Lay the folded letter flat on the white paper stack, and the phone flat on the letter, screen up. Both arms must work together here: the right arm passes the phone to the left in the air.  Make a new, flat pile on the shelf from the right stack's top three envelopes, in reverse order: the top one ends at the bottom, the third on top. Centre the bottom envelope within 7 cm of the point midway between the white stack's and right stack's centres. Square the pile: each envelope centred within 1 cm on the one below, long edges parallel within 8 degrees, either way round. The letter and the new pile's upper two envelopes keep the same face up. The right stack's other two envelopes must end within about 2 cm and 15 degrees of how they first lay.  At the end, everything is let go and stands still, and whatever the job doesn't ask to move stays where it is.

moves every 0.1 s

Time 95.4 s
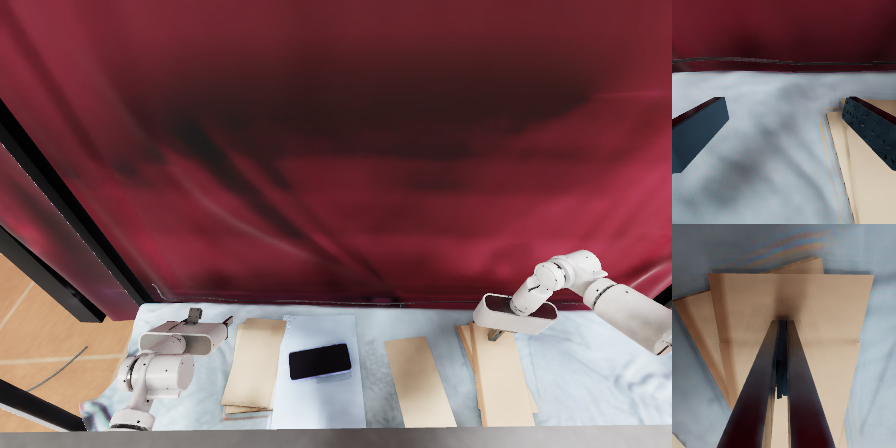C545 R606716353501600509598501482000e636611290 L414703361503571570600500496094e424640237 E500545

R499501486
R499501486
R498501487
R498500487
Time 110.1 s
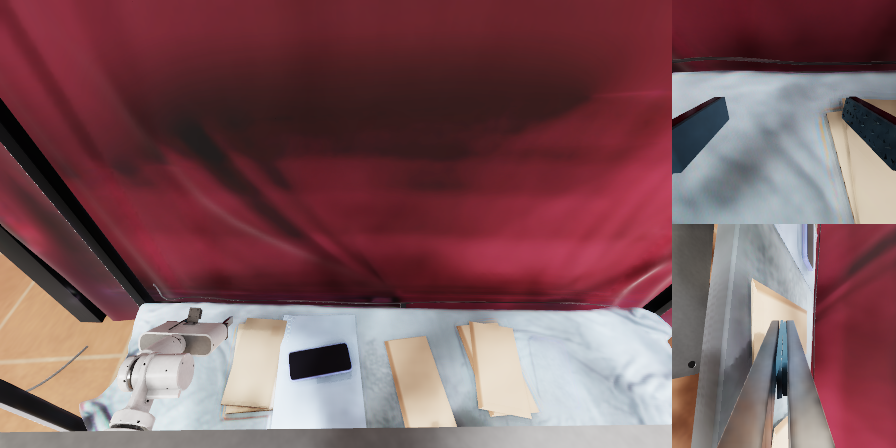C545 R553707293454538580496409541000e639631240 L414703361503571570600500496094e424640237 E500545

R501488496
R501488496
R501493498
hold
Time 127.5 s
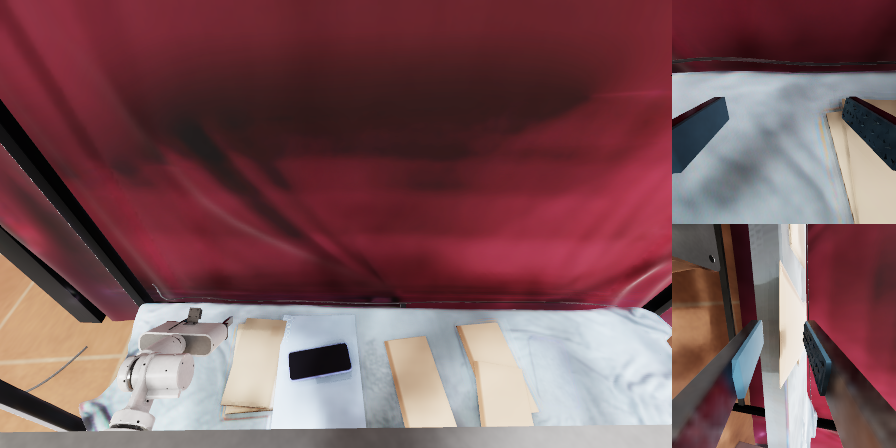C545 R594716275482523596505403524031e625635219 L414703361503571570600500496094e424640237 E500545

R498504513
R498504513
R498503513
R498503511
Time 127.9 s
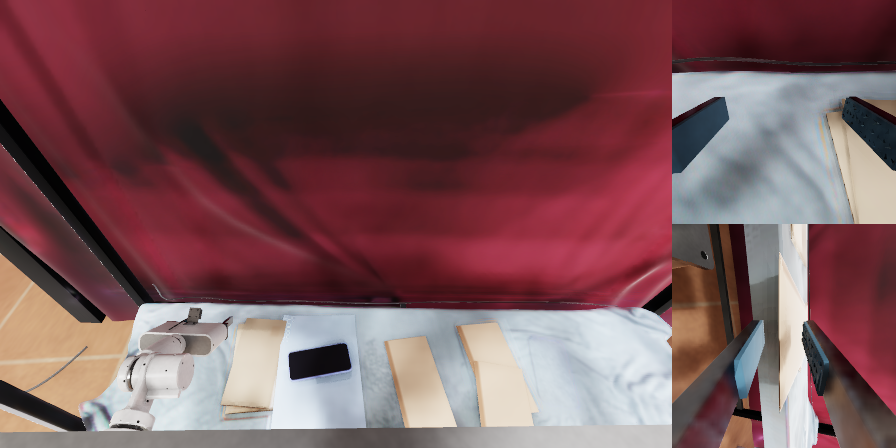C545 R594717281482523596505403524030e625636222 L414703361503571570600500496094e424640237 E500545

R499501505500500500482
R500499501500500500482
R500494500500500500487
R500489500500500500493
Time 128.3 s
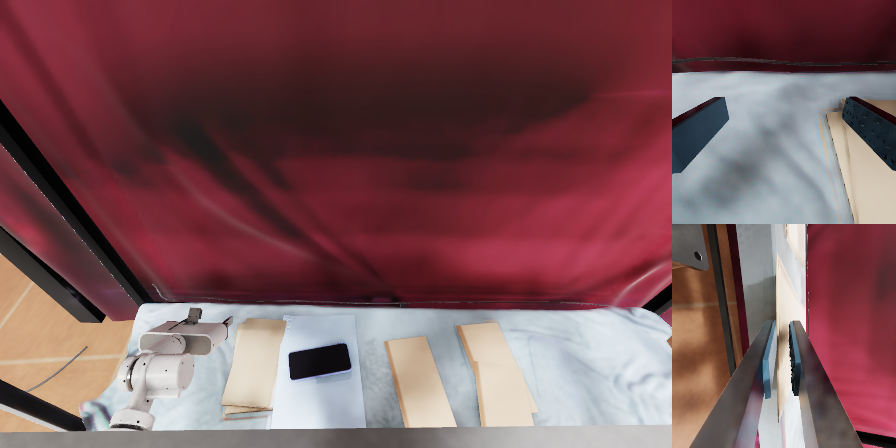C545 R593715282482523596506403524008e627635223 L414703361503571570600500496094e424640237 E500545

R501488500500500500491
R501487500500500500493
R502487501
R501487501
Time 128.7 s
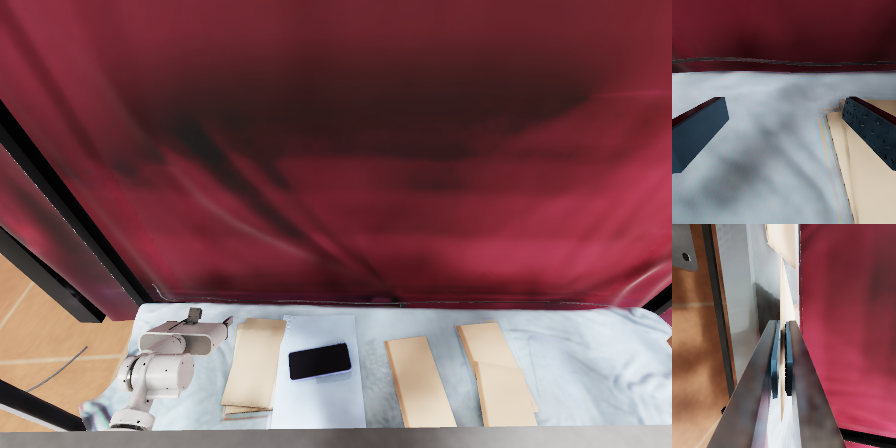C545 R593709282482522596505403524002e634632224 L414703361503571570600500496094e424640237 E500545

R501487502
R501487502
R501487502
R501487502
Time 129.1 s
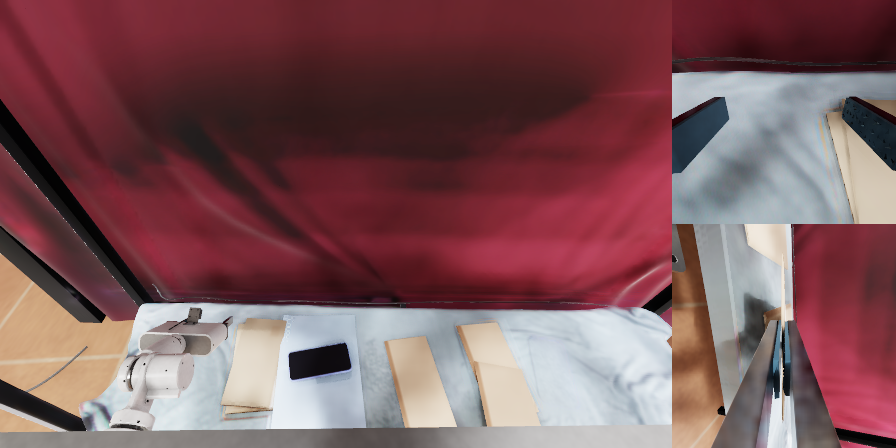C545 R593703283482523596505403524001e640629225 L414703361503571570600500496094e424640237 E500545

R501487502
R501487502
R501493501
R501493501
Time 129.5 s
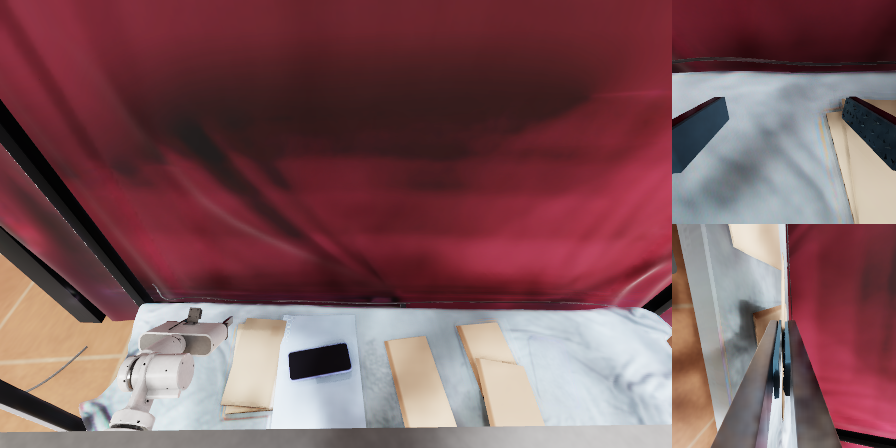C545 R593699284482523596506403524001e644627226 L414703361503571570600500496094e424640237 E500545

R501488502
R501493501
hold
hold
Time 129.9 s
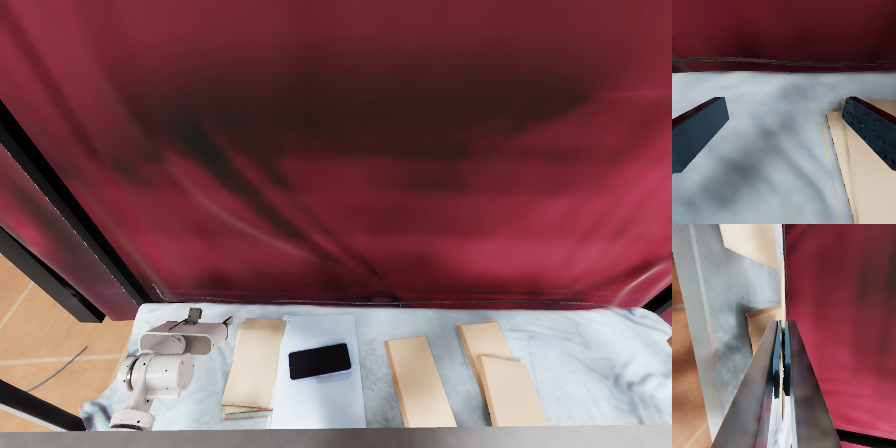C545 R593697284482523596506403524001e645627228 L414703361503571570600500496094e424640237 E500545

hold
R477504509500495500499e494505507
R427510526501483501499e482515524
R393510536503474501499e473519537
R414503528504478500499e478514531
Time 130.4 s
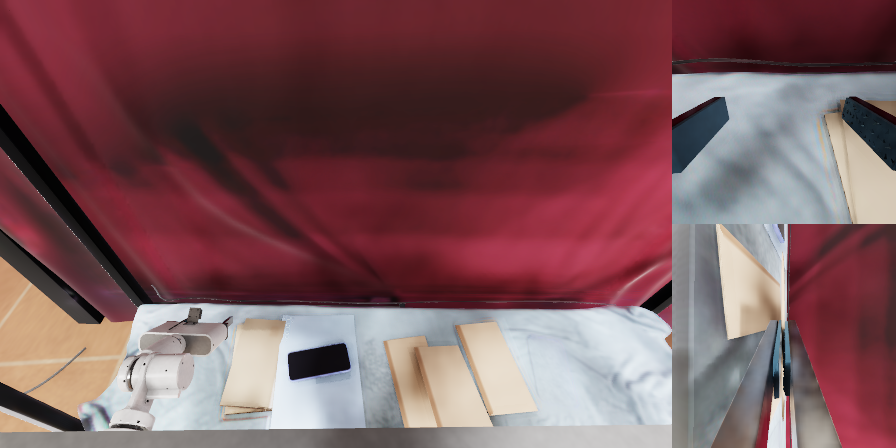C545 R563700294457520588500403522001e639631236 L413703361503571570600500496094e424640237 E500545

R463499512502491500499e491505514
R494500502
hold
hold
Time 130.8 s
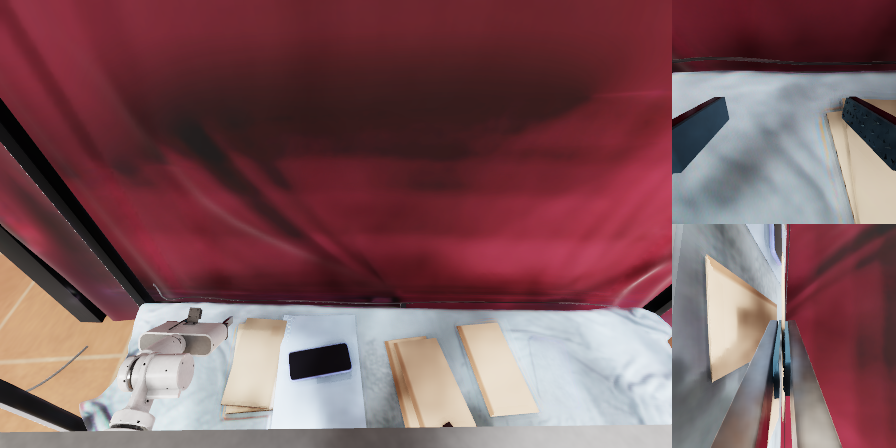C545 R557700296453519586498402521001e636632239 L414703361503571570600500496094e424640237 E500545

hold
R497504503
R493508506
R491508507
R491508508
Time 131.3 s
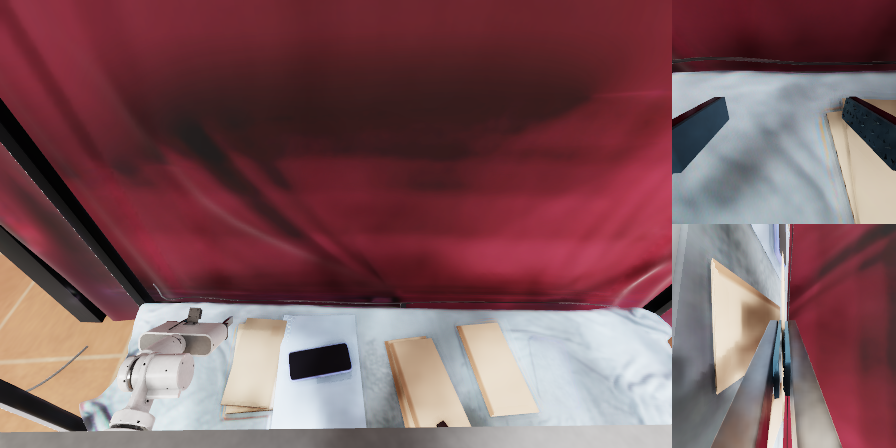C545 R554703298453520586498402521001e633634240 L414703361503571570600500496094e424640237 E500545

R492508508
R493506506
R496505503
R499505501
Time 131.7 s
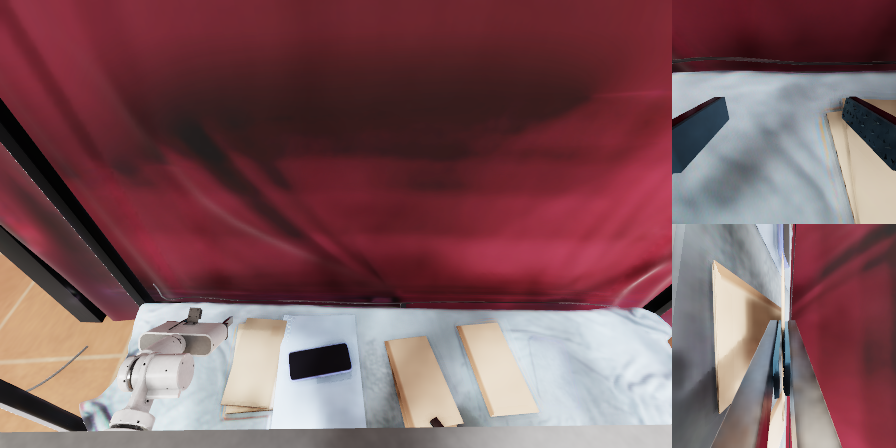C545 R552705300453520586498402521001e630635240 L414703361503571570600500496094e424640237 E500545

R500503500500500500515
R500501500500500500515
R500500500500500500508
hold
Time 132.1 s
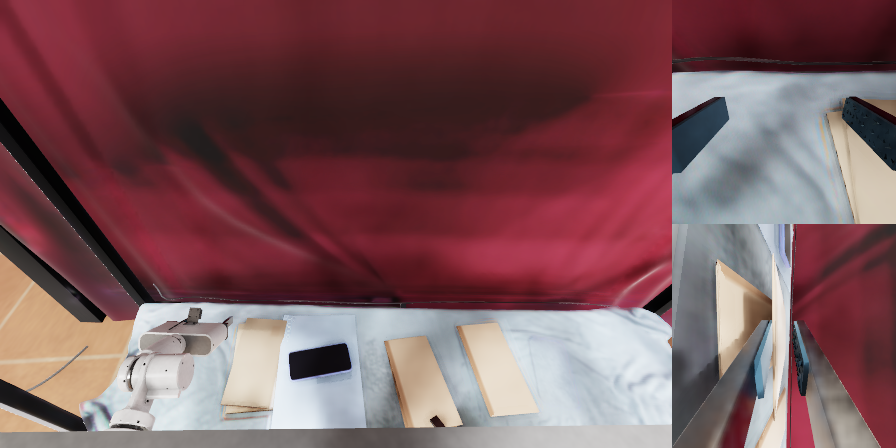C545 R552706300453520586498402521015e630635240 L414703361503571570600500496094e424640237 E500545

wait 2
R500507498494500499500
R500513497488500498500
R502512498489500499500
R502510499491500499500
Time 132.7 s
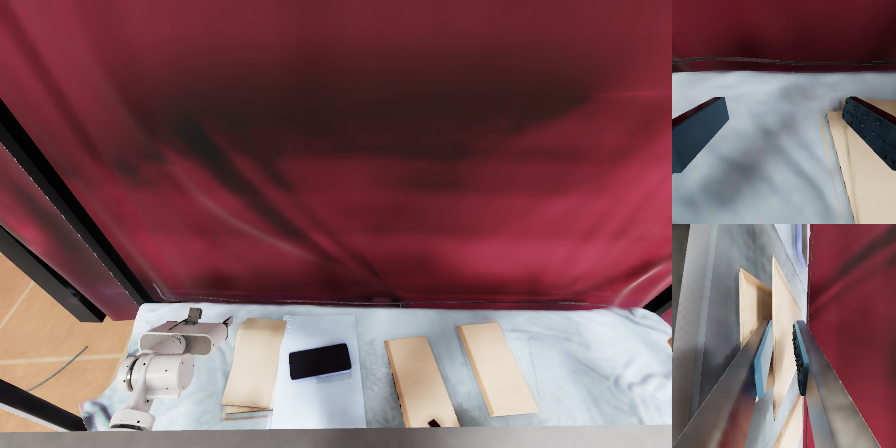C545 R552710299453533582496406535015e634634242 L414703361503571570600500496094e424640237 E500545

R501510498491500499500
R501505493494500500500
R502501488
R502499487
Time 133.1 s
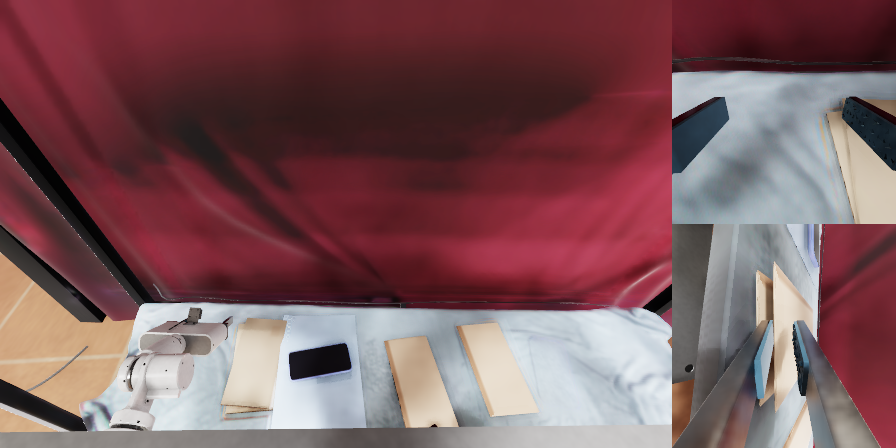C545 R552712296454538580496409541015e636632242 L414703361503571570600500496094e424640237 E500545

R501499488
R501494490500500500530
R501490492501500500530
R501489493500500500519
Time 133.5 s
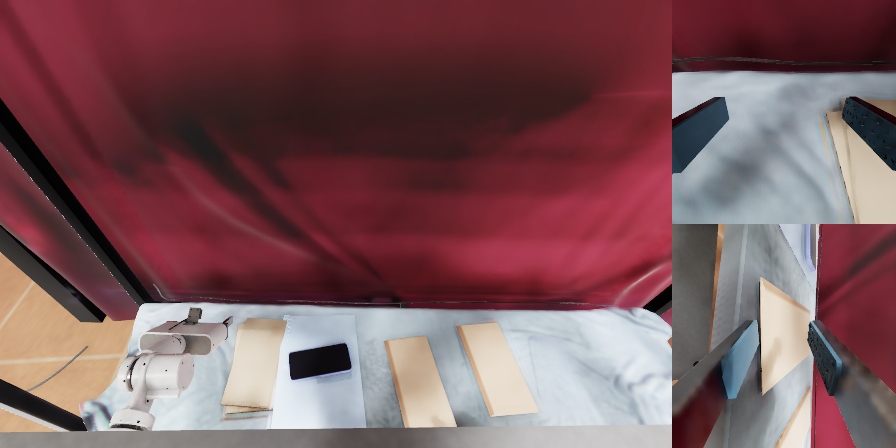C545 R553709292454538580496409541042e638632240 L414703361503571570600500496094e424640237 E500545

R501489493500500500505
R502489492
R502489492
R501489493
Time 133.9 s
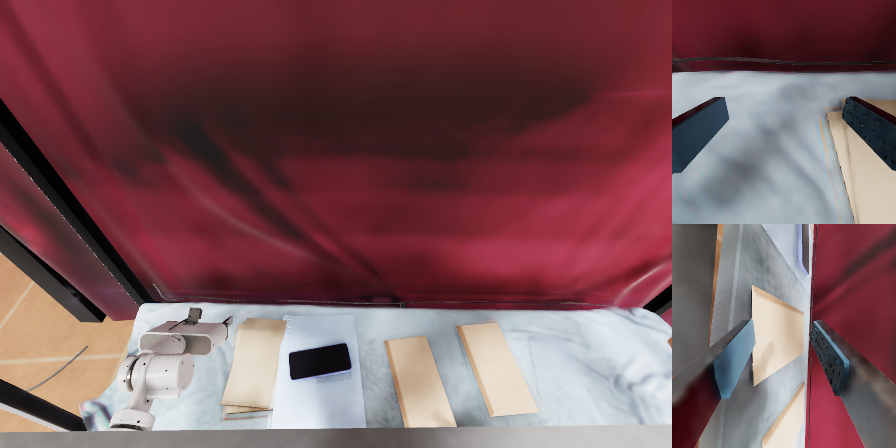C545 R553704289454537580496409540045e641630239 L414703361503571570600500496094e424640237 E500545

R501490493
R501491494500500500505
R501492495500500500505
R501496497
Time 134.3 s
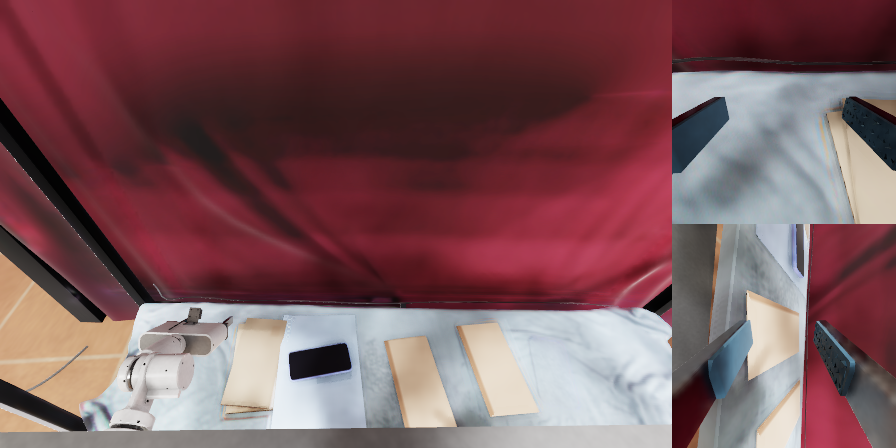C545 R554700286453537580496409540049e643629238 L414703361503571570600500496094e424640237 E500545

hold
hold
hold
hold
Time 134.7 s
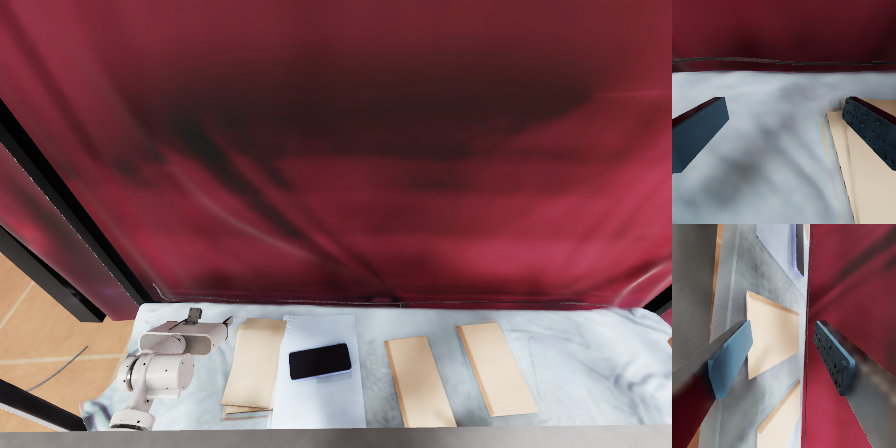C545 R554700286454537580496409540049e643629238 L414703361503571570600500496094e424640237 E500545

hold
hold
hold
hold
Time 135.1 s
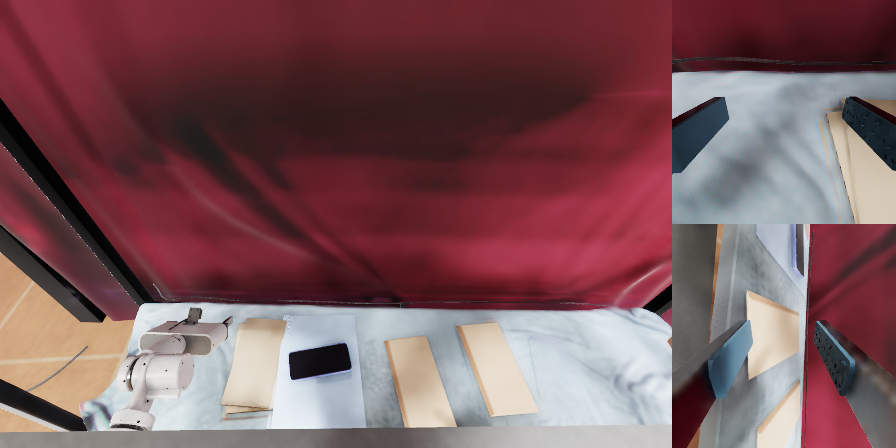C545 R554700286454537580496409540049e643629238 L414703361503571570600500496094e424640237 E500545

hold
hold
hold
hold
